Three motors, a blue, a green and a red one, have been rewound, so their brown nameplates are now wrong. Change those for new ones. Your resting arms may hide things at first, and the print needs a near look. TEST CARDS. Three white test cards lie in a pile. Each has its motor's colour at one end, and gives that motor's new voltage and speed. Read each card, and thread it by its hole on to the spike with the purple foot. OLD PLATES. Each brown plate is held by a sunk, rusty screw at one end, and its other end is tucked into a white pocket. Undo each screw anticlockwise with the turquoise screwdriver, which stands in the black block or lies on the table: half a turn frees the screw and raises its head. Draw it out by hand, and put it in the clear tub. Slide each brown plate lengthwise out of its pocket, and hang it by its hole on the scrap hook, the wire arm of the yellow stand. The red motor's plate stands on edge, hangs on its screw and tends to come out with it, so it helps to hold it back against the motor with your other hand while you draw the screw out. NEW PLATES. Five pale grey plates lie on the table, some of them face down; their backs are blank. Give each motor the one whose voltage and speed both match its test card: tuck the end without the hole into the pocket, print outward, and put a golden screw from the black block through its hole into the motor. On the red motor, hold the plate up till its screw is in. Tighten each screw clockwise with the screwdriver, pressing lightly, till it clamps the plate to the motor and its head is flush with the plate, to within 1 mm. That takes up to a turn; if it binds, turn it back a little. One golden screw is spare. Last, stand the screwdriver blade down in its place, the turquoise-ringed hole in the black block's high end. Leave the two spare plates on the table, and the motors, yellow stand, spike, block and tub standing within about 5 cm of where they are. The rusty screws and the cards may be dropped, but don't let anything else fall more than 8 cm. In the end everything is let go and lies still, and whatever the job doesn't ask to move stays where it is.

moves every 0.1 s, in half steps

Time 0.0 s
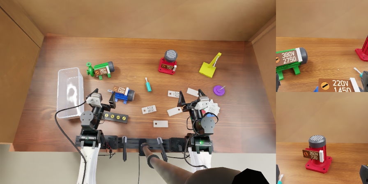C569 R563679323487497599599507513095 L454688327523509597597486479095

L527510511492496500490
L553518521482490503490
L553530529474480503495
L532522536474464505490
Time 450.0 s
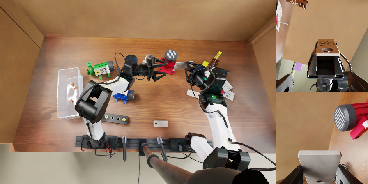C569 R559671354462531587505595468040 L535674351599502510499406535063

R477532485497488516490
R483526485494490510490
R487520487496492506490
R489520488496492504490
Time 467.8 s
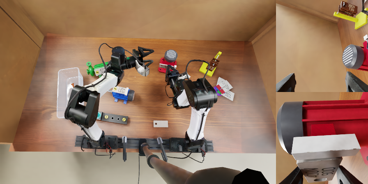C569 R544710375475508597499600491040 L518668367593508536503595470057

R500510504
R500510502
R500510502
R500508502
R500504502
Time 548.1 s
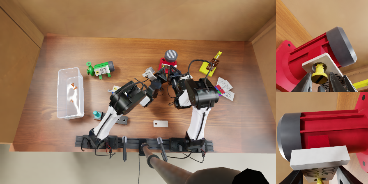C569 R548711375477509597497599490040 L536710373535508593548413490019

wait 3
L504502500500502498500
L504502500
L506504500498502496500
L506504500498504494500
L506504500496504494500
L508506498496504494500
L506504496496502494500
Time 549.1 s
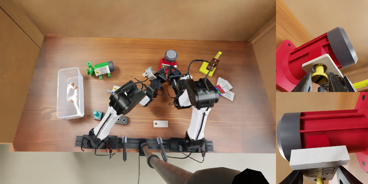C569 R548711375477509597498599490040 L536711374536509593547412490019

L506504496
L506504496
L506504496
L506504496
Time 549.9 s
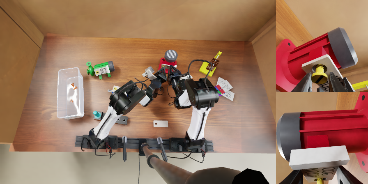C569 R548711375477509597498599490040 L536711374536509593545411491019

L504504496
L504504496
L504504496
L504504496
L504504498502504508500
L504504498505504512500
L506504500507504518500
L506504500507504522500
L506504502504502510500
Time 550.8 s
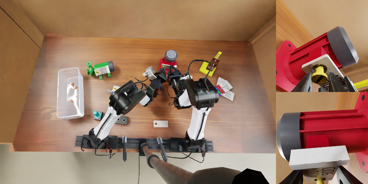C569 R548711375477509597498599490040 L536711374536509593550414489019

L506504504500502498500
L506504504496502490500
L506504506493502484500
L506504508498502494500
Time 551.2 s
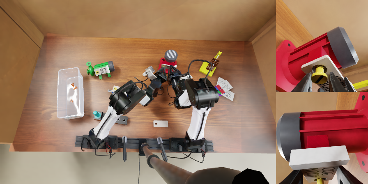C569 R548711375477509597498599490040 L536711375536509593547412491019

L506504506502502506500
L506504506507502516500
L506504506509502522500
L506504508507502512500
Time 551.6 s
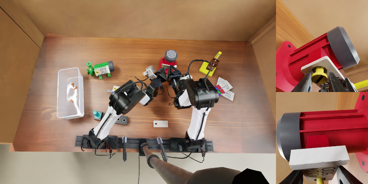C569 R548711375477509597498599490040 L537711375536510593551415489019

L506504508502502500500
L506504508498500490500
L506504510495500482500
L506504508495500484500
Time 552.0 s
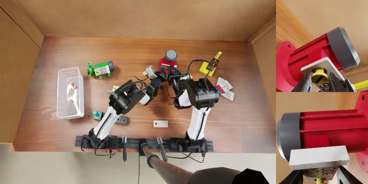C569 R548711375477509597498599490040 L537711375536510593548413490019

L506504508498500490500
L506504506
L506504506
L504504506
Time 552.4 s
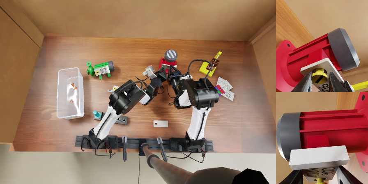C569 R548711375477509597498599490040 L537711376536510593546412491019

L504504506
L504504504
L504504502
L504504500
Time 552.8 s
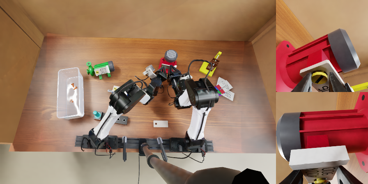C569 R548711375477509597498599490040 L537711376536510593546411491019

L502504500
L502504498
L502504498
L502504498
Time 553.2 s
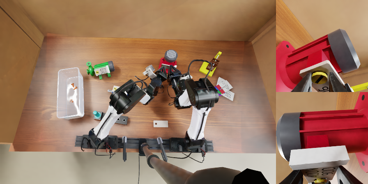C569 R548711375477509597498599490040 L537711377536509593545411491019

L502504498
L502504498
L502504498
L502504498
L502504498
R500500500500500500515 L502504498
R500500500500500500515 L502504498
R500500500500500500510
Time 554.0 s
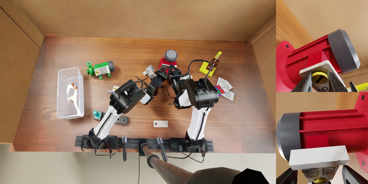C569 R548711375477509597497599490053 L537711377536509593545411491019

L502504498
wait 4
R507500478496500498500
R516502455492500498500
R536478454492504498500
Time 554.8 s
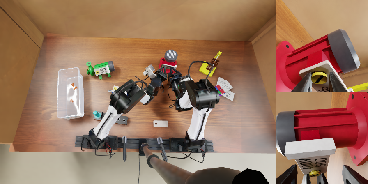C569 R548713371477513596498599486053 L537711377536509593545411491019

R558456465492510498500
R557438483502512500500
R558430491504512500500
R562442491498512500500
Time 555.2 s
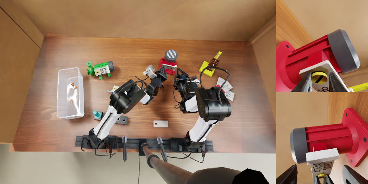C569 R559709366485522596497597478053 L537711377536509593545411491019

R566436493500514500500
R550436506504510500500 L500502500503500514500
R535452516504508498500 L502502500505500528500
R527456527504506498500 L502500500508500540500
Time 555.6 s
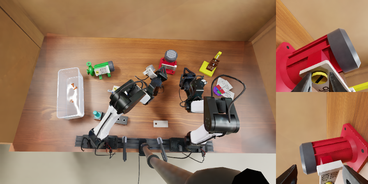C569 R567705365491527596495596473053 L537711377535509593550414489019

R528446539508506498500 L504500500508500546500
R532436540512506497500 L502500500508500550500
R532436540512506497500 L502500500509502552500
R526442543510506498500 L502500500509502554500
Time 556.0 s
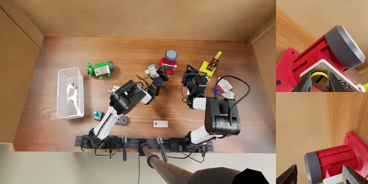C569 R571702369495528596494596471053 L537711377532511594567427486019

R520444549510504498500 L502498500509502554500
R519446551512504497500 L504498500509502552500
R518456549510504498500 L504498500506504548500
R516472539506504498500 L502500498506504540500
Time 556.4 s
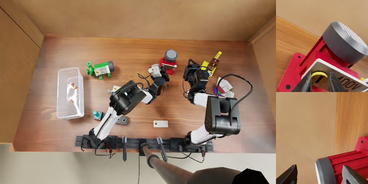C569 R572697375496525597494596474053 L537711377529514595581443484019

R514482533 L502500498504504534500
R516480531 L502500500504504532500
R516480533 L502500500503504530500
R516478533504504498500 L502500500501504528500
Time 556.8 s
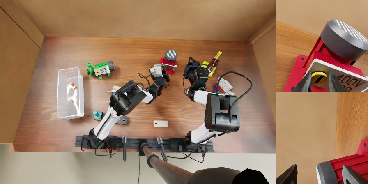C569 R573697378496526596494596474053 L537711377527515595587454482019

R515478529 L504498500501504524500
R515478523504504498500 L504500500504504532500
R513480519504504498500 L502500500504504540500
R513482515504504498500 L502500500506504548500
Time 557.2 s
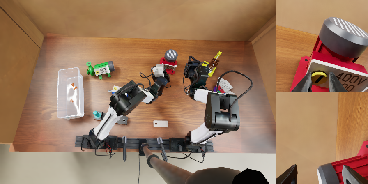C569 R573697379496526596494596473053 L537711377525516596592467482019

R513482515504504498500 L502500500506504550500
R513482515504504498500 L502500500509504552500
R513482515504504498500 L502500500509502552500
R511484512504504498500 L502500500509502556500
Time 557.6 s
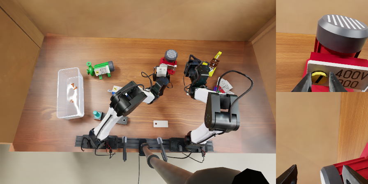C569 R574695381497525597494597475053 L537710377522516596597486481019

R508494506 L502500500511502560500
R506498504 L502502500511502562500
R504500502 L502502500511502562500
L504502500511502562500
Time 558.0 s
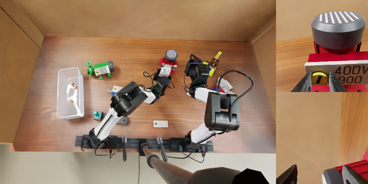C569 R575695381498525597494597475053 L537710377519516597598506480019

L502502500511502562500
L502504500511500560500
L500504500511500560500
L500506500509500558500
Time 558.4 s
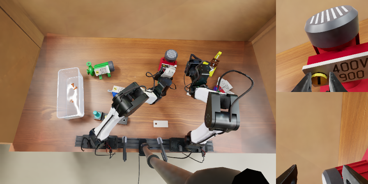C569 R575695381498525597494597475053 L538710377514515598592533481019

L500506500509500558500
L498508500509500558500
L498508502511500560500
L498508502509500560500
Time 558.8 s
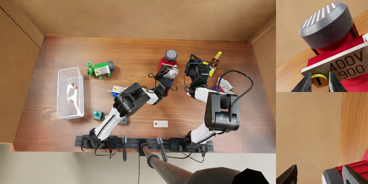C569 R575695381498525597494597475053 L538709377511512599583554484019

L496510502509500560500
L496510502509500560500
L494510502509498560500
L496510502509498558500
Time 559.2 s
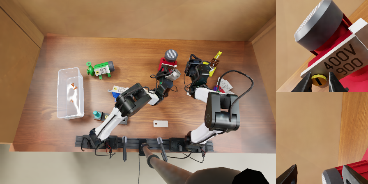C569 R575695381498525597494597475053 L539709377510509599567573487018

L496508502509498558500
L494508502504498544514
L494508502501498530512
L492510502499498518506
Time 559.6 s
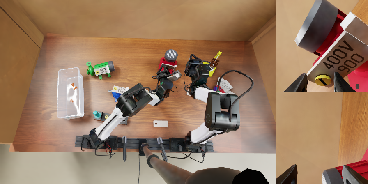C569 R575695381498525597494597475053 L538708377507506600554584492030

L496516502497502512500
L496516502496502510500
L496516502496502508500
L496516502496502506500
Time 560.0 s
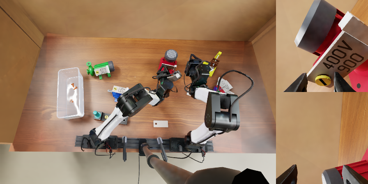C569 R575695381498525597494597475053 L538708377507506600552585492030

L496514502
L496514502
L496514502
L496512502
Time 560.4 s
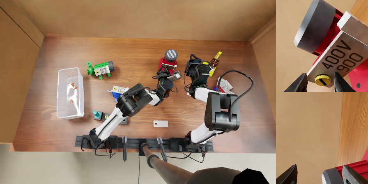C569 R575695381498525597494597475053 L539709377507506600551586491030

L496512502
L496512502
L494510502
L494510502
L494512502
L494510502
L496512502
L496512502
L494512502
L491512476
L486512453
L461508436486502505500
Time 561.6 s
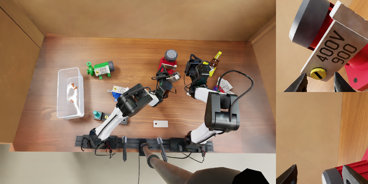C569 R575695381498525597494597475053 L536712375507509599548587489030

L444492427478502505500
L445460431478502495500
L447444435481502487500
L443456435477502487500
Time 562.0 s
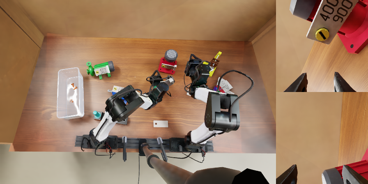C569 R575695381498525597494597475053 L526711366508525597541587474030

L437472435476502491500
L431472437475502489505
L429470439476500491505
L431474439476500491500
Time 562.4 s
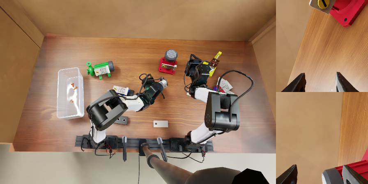C569 R575695381498525597494597475053 L515708357509542591538582458034

L433474439476500491500
L431480439474502493500
L433482439474502493500
L435482439474502493500
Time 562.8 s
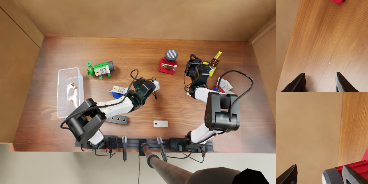C569 R575695381498525597494597475053 L503704349508557582537575444034

L435486437474502495500
L435488439476502497500
L435492439474502497505
L435494439474504499505
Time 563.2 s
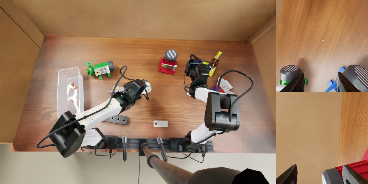C569 R575695381498525597494597475053 L490701340508570571535565432037

L437494441474504499500
L439494441474506501500
L439492441474508501500
L445486447476508501500
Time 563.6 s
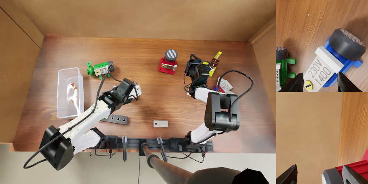C569 R575695381498525597494597475053 L477701330505583556534551421038

L450478452478510501500
L450474454478510501500
L450474456480512501500
L450478456480512501505
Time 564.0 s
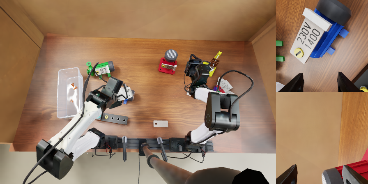C569 R575695381498525597494597475053 L465699322503591540533537413039

L448482454478514501505
L448484454480514503500
L448490456480516503500
L444494455478516503500
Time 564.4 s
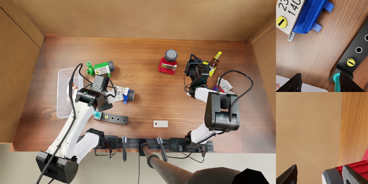C569 R575695381498525597494597475053 L454697313502597524533522408042

L444500457478518505500
L446504457478520505500
L448506458478520505500
L454508462480518505500
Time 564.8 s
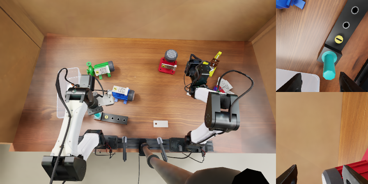C569 R575695381498525597494597475053 L443698306502600509531508405042

L462508470484518505500
L477506481490518504500
L485514489494516504500
L490520490496512506500
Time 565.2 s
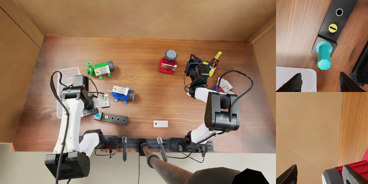C569 R575695381498525597494597475053 L439699303502600504526503404042

L489526488496508506500
L489530487494506504500
L489534485494506504500
L491534484492506506500
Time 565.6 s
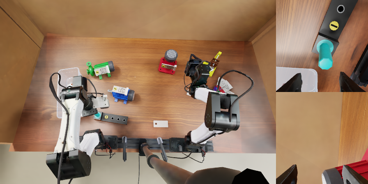C569 R575695381498525597494597475053 L438701303502600504526503403042

L493534482492506506500
L493532482492504506500
L493528482492504506500
L493522484494504506500
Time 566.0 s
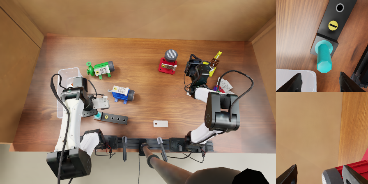C569 R575695381498525597494597475053 L438703303502600503525502403042

L493520486494504506500
L495518486494504506500
L495518486494504506500
L495518486494504506500
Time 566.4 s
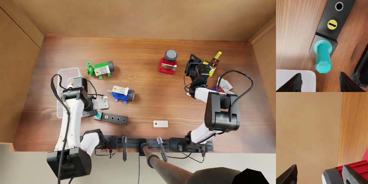C569 R575695381498525597494597475053 L437704302501600501525501403042

L497514488496504504500
L498506494
hold
hold
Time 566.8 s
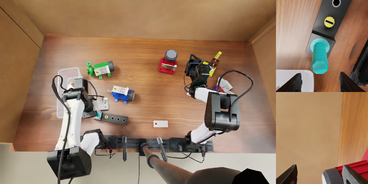C569 R575695381498525597494597475053 L437705301500600500524500403042

hold
hold
hold
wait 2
L504512500
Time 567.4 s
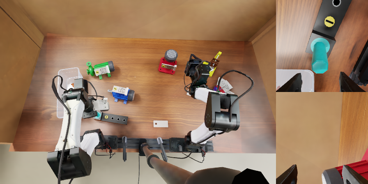C569 R575695381498525597494597475053 L436705301500600500523501403042

L508524500500504500500
L508530498
L506528498
L502524498
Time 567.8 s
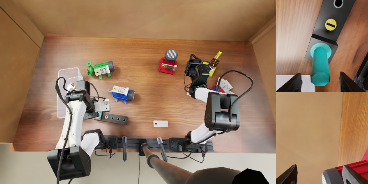C569 R575695381498525597494597475053 L437710301499600501522501402042

L502516498
L502514498
L502516498
L502518498
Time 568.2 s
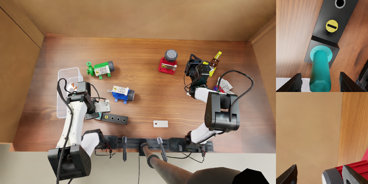C569 R575695381498525597494597475053 L437712301499600502522502402042

L502520498
L502516498
L502512496
L502506498
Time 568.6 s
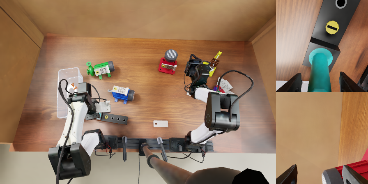C569 R575695381498525597494597475053 L437714301499600502522502402042

hold
hold
L500502498496500500460
L500502500498500500460
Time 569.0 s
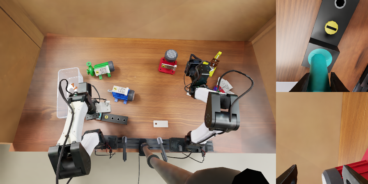C569 R575695381498525597494597475053 L437715301500600501522501402021

L500500500498500500479
L500500500498500500479
L500500500498500500479
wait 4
L500496506
L498494510
L498488508
